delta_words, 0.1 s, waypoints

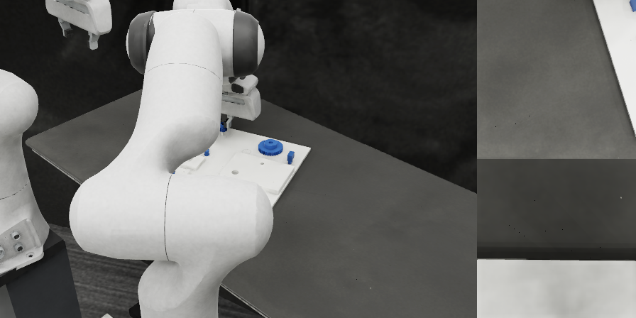R -43 795 1326, 0 100 1, 91 0 -42, 15. L -357 535 1262, -4 100 -3, 73 1 -68, 78. Camera 840, 0 57 82, 100 0 0

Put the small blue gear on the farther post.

R down 12 near 1 tipaway 0 open 21 L tipaway 0
